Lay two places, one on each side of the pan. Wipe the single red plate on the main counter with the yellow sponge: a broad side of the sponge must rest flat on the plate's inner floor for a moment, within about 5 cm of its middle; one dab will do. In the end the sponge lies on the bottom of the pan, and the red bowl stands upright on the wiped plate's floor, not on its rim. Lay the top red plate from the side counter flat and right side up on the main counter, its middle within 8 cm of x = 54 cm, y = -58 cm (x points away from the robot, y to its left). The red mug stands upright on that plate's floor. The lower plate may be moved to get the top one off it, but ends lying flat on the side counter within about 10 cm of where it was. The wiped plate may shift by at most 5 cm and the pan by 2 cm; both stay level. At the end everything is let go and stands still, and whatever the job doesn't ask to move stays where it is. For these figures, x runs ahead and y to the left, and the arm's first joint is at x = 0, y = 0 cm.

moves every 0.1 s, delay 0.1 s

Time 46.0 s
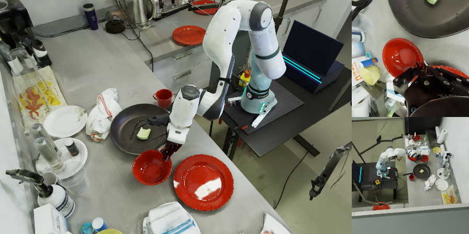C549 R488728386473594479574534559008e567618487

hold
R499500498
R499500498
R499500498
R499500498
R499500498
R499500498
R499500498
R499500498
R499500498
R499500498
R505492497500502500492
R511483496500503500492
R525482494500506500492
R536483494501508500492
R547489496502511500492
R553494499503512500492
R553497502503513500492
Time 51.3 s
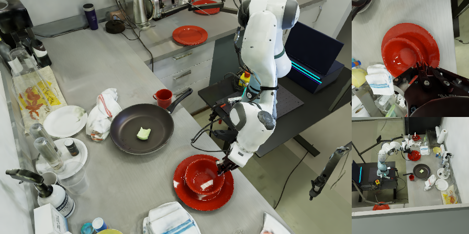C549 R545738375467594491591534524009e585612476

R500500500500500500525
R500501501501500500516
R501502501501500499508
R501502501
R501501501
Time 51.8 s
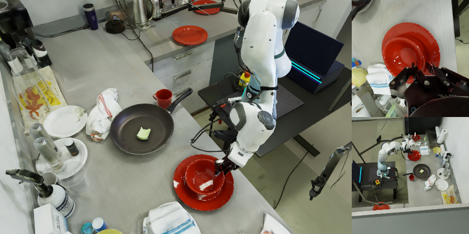C549 R545738374467594491591534524034e584612476

hold
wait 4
R504489503
R507477503
R507465510
R505455518
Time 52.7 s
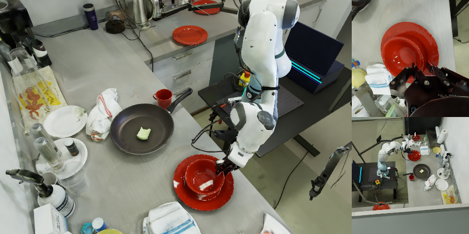C549 R546735374469595491592532523034e587611478

R497456531500501503500
R492461543501502503500
R487470553501504503500
R485476556501505503500
R482481558501506503500
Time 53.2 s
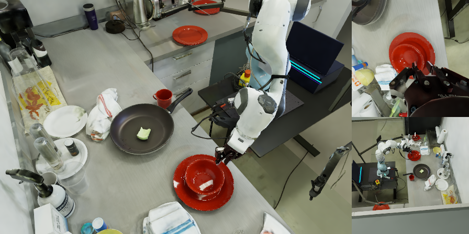C549 R544722383469595493593532520034e598606486

R481484557500507503500
R480486556500507503500
R479488554499508504500
R478489554499508504500
R479490552499509505500
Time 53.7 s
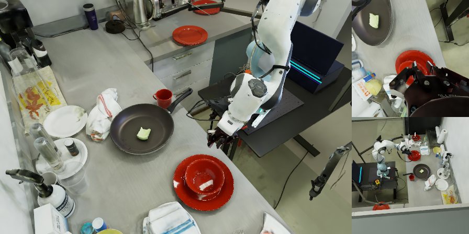C549 R537718398468595497594532512034e608603493

R478491552498509505500
R478492551498509506500
R479493550498509506500
R478494551498510506500
R478494551499511506500
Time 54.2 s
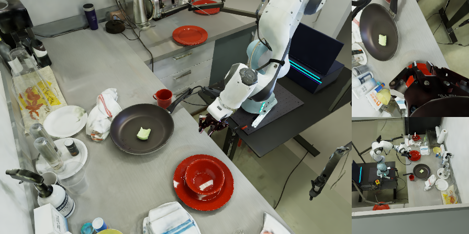C549 R527716417464593502593536499034e615603498

R478494550499511506500
R477495550499512507500
R477495550499512508500
R477496549499512508500
R477497550500513509500
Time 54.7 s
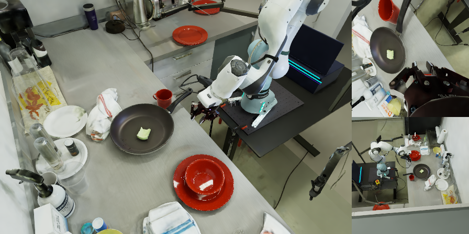C549 R519715433461592508591540487034e620603500

R478497551500513509500
R479497550500513509500
R480497551500513509495
R481497552501513509495
R482498551501513509500
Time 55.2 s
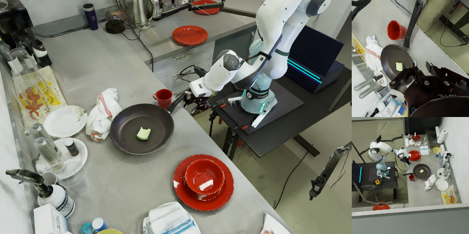C549 R511714448458589515586545474031e623603501

R484498552501513509500
R485499552501513509500
R486499552501513509500
R488499552502513509500
R490499552502513509500
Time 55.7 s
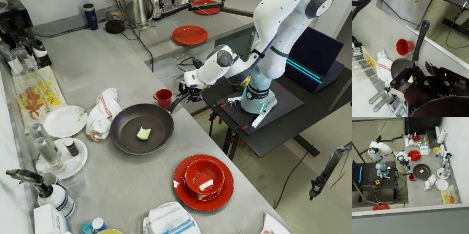C549 R504714467455586526576552461029e625603499

R492500552502513508500
R493500552502513508500
R495500552503513508495
R496501552503513508495
R498501552503513508495
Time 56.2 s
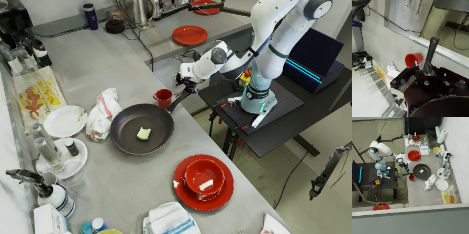C549 R501714486456582537566557451024e625604497

R500502552504513508500
R502502552504512508500
R503502551504512508500
R506503551504512507500
R507503550504512507500
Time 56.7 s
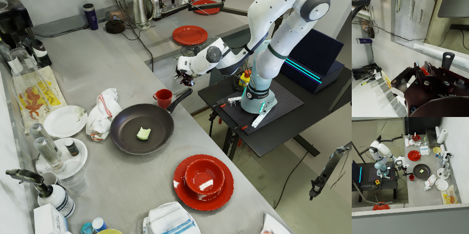C549 R500715505458577548553563444023e624604495

R509504550505511507500
R511504550505511507500
R513505549505511506500e500501495
R514505548505511506500e500501496
R516505548505511505500
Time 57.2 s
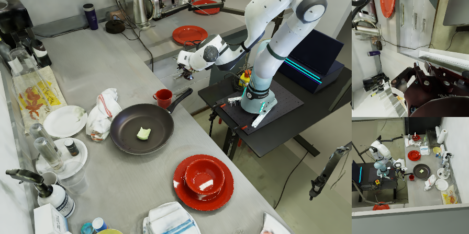C549 R502716522462572558542569441023e622604493

R517506549505511505500
R519507550505511504500
R520508549505511504500
R522509548504510504500
R523510547504510504500
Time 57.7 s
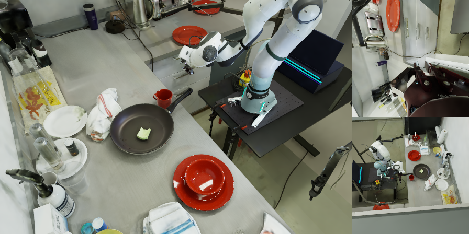C549 R507717540468567567531575441023e620604493

R524510547504509503500
R525511546504509503500
R525511545504509503500
R525512545504509502500
R524512544504508502500
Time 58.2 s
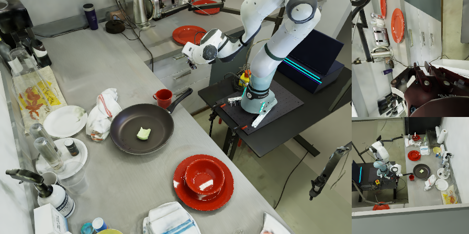C549 R515719557474562574522579442023e617603493

R523513544503507502500
R523513544503505502500
R522513545503504502500
R521514545502502502500
R520514544502501502500
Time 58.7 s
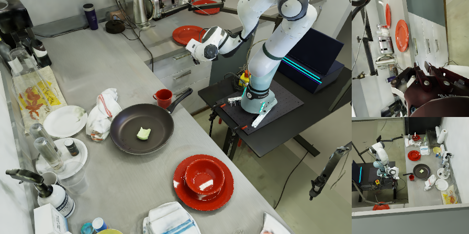C549 R522722574479557580517582446023e612603497

R518515544
R516516543501500502500
R515517543
R514518542
R513519543497499502500
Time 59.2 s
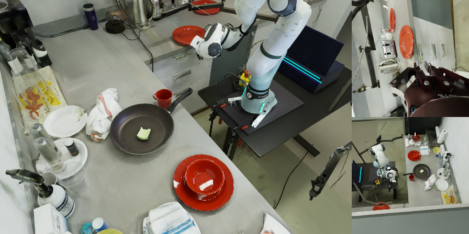C549 R529725592479552583516585450023e606602505

R512520543496499502500
R510522542496499502500
R508523540495499501500
R505521527495499501500
R502521523495499501500
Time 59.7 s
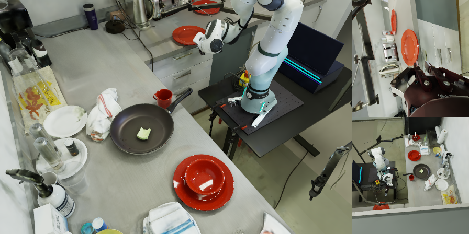C549 R533728608479551583515586451023e601603515

R500520520495498501500
R500518519495498501500
R501517517495499501500
R501516513495499502500
R500515509495499502500
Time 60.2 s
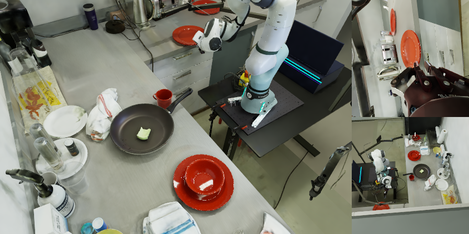C549 R533732617480551583515586451023e596605522

R500514507495498502500
R500513505495498501500
R500513505496498501500
R500513505496499501500
R501512503496499501500
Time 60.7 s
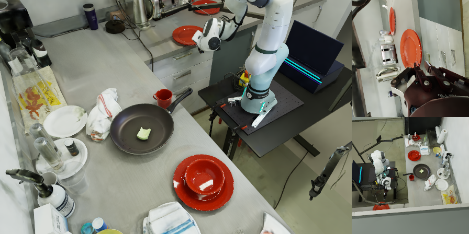C549 R532734620479552583515586450023e594606526

R501510501496499501500
R502508499496499502500
R503507498496498502500
R503506497496498501500
R504506496496499501500
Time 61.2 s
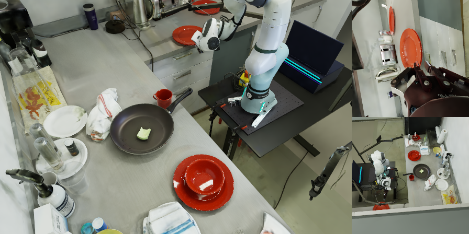C549 R531735621479552583515585450023e593607528

R503505496497499501500
R502504497
R501502498
R500501498
R500500499
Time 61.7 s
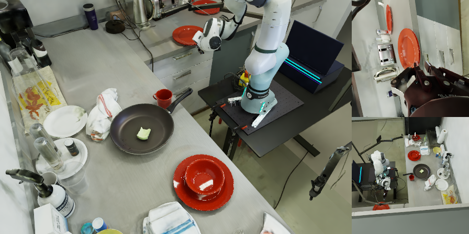C549 R532737621478554581515584448023e593607528

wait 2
R500500502
R499500505
R499501507
R499501510
R499502512
R499503512
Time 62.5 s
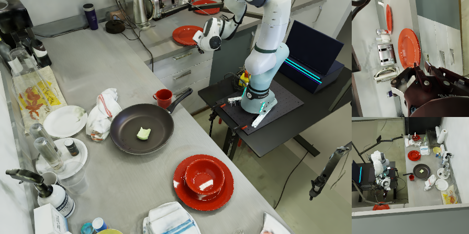C549 R532736622478554581515584448023e593608529

R498503512
R498503511
R498503511
R498503511
R498504511
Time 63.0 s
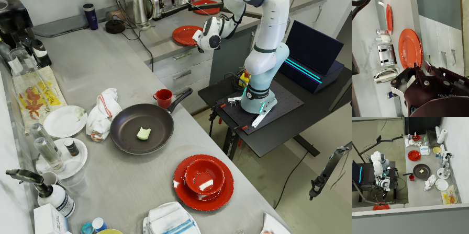C549 R532737625478554581515584448023e592608531

R498504511
R497505511
R497506511
R497506510
R498507508
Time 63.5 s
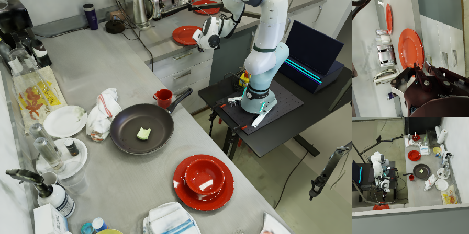C549 R532738629478554581515584448023e591610534

R498509506
R498508505
R498509505
R498509505
R498508505
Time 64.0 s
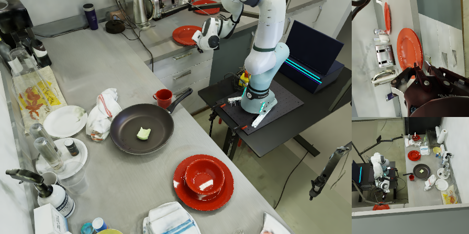C549 R531742630478555580515584447023e589611536

R498509505
R498509505
R498508505
R498506505
R499506504
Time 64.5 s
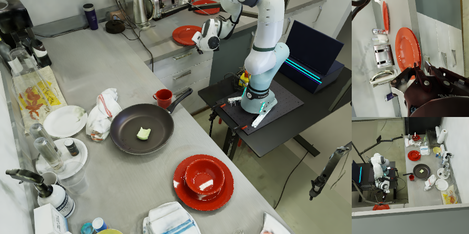C549 R531743630477555580515583447023e588612537

R500500500500500500500
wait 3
R501501497
R502503494
R503502491
R503502488
R504501486
R505500483
R505497481
R506495480
R505493482
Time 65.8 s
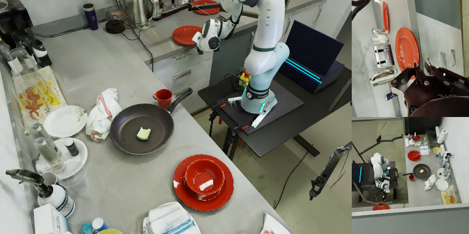C549 R532743628477555580515583447023e589611537

R504492484
R503491489
R501489494
R499490499
R499491502
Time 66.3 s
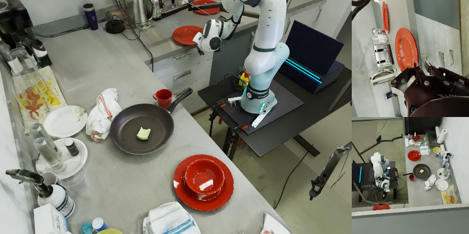C549 R533743626477556580516583446023e590610535

R499493503
R499493503
R499494502
R500495501
R501495501
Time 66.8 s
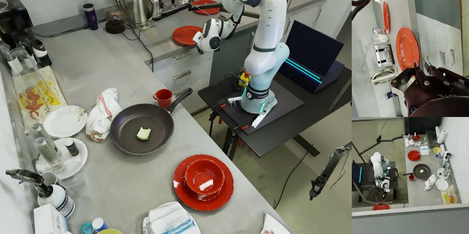C549 R532741627476555580515583447023e590610535

R501495501
R501495501
R501496501
R501496500
R501497499
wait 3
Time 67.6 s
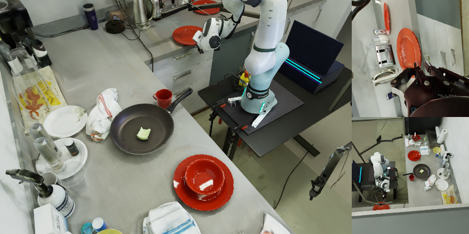C549 R532740627477555580514583447023e590610534

hold
hold
hold
hold
hold
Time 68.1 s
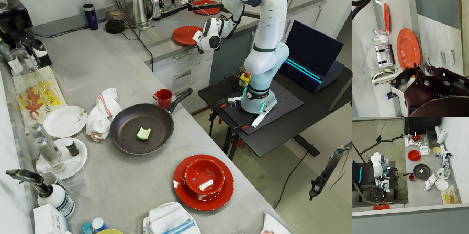C549 R532740627477555580515583447023e590610534

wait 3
R499499504
R498499507
R497500509
R496500511
R495501513
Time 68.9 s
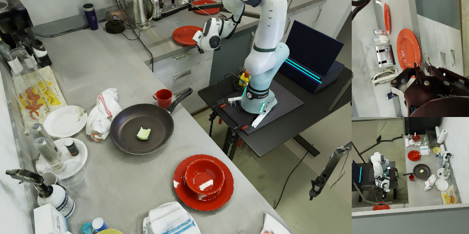C549 R532740628477555580515584447023e591610534

R495502511
R495504510
R495505510
R495506509
R495507508
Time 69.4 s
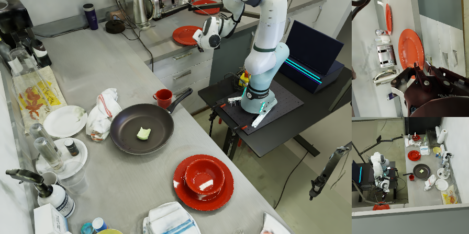C549 R532738630478554581514584448023e590610534

R495508507
R495508506
R496508506
R498506505
R499504503500500500477
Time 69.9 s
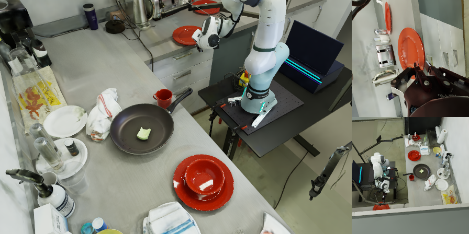C549 R531740631477555580515583447023e590611536

R500501501501500500477
R501500501501500500479
R500497501501500500488
R500496501501500500494
R500496501501500500494
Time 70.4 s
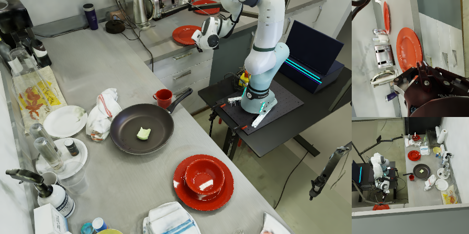C549 R531741631478556580515583447006e589612537

R500496501501500501494
R500496500
R500497500
R500497500
R500497500
R500497500
R500497500
R500497499
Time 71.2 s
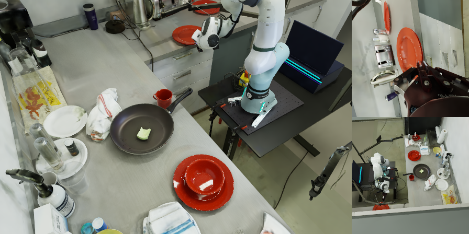C549 R531741632478555580515583447005e589612537

R500498499
R500498498
R500499498
R500500498
R500501498
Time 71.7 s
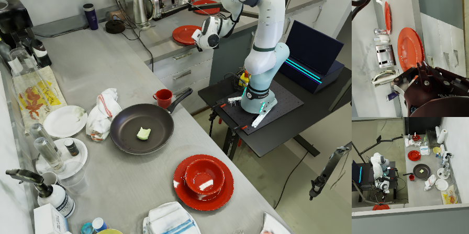C549 R531740632477555581514584447005e589611537

R501501498
R501501498
R501501498
R501501498
R500501498
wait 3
R500494499502500500495
R500487498504500501495
R501482495507500502495
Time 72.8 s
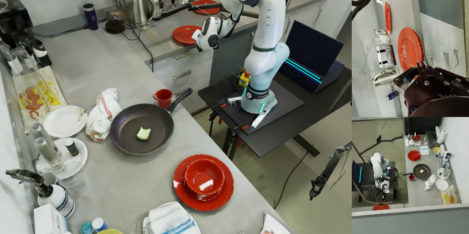C549 R531740631477554581514584448005e590611536

R502479491510500503495
R504481484513500503495
R505485478514500503495
R506491473513499503496
R507495472512499503496
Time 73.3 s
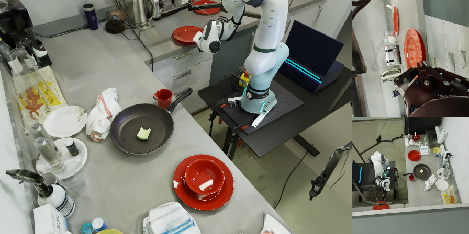C549 R532735626476541588511591460004e591609531

R506498477509499502496
R505500482507499502496
R503499490504500501496
R502499496
R501499500
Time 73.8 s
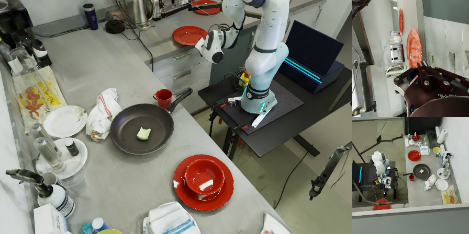C549 R534736619474533591509594468004e590608529

R500500502
R500500502501500500521
R500500502501500500521
R500501501500500500519
R500501501500500499510
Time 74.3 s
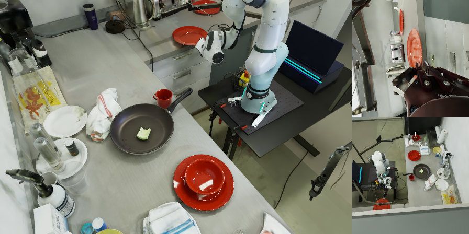C549 R534736619474533591508595468022e590608529

hold
hold
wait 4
R501501502
R500501501
R498503506
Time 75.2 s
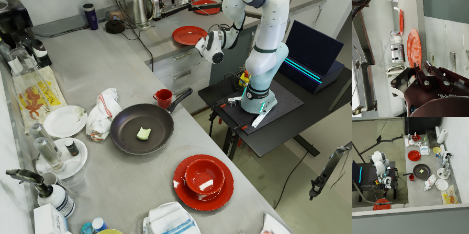C549 R534736619474533591508595469024e590608529

R496505511
R495507517
R493510521
R493512520
R494512518
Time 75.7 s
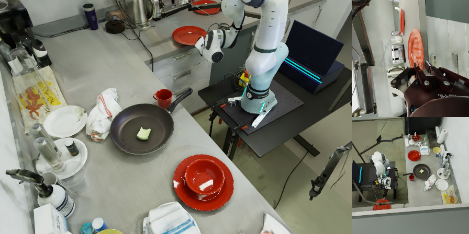C549 R533736623475532591509595470024e589609531

R495511513
R497509509
R498507506
R499506504
R499505503499500500476
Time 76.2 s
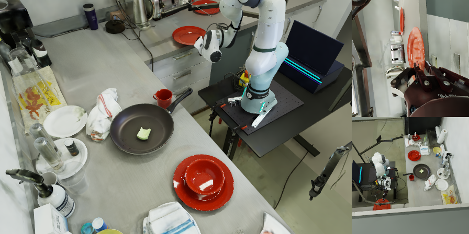C549 R532737626475532591509595470024e587611534

R499505503499500500476
R499504503499500500479
R499504502499500500488
R499503501
R499502499
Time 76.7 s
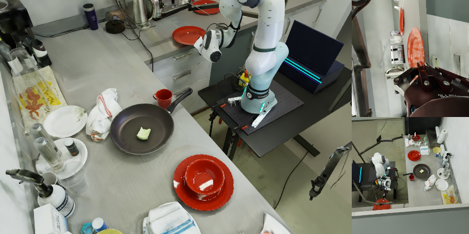C549 R532738627475532591509595470004e587611534

R499502499
R499502498
R499502498
R499502498
R499502498
R500496498
R500490498
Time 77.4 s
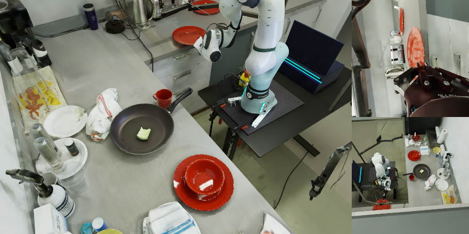C549 R532738627475532591509595469004e587611534

R501478496502500501496
R502467494503500501496
R503460491506500502496
R505454490508500502496
R507459491508501502496
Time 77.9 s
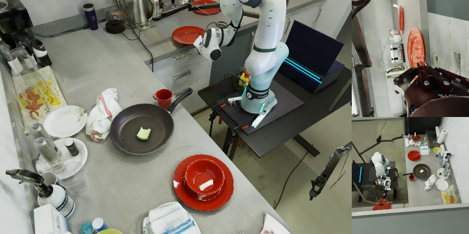C549 R531735626473533591509594468004e588610533

R508465494508502501496
R508472497507502501496
R507476499506502501496
R506477500506502501496
R506477500506502501496
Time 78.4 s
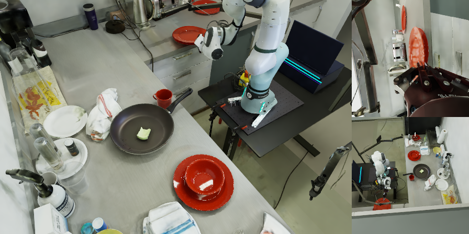C549 R532731624472531591508595470004e591608528

R506479500506502501496
R504484499504502501496
R502491498
R500497499
hold
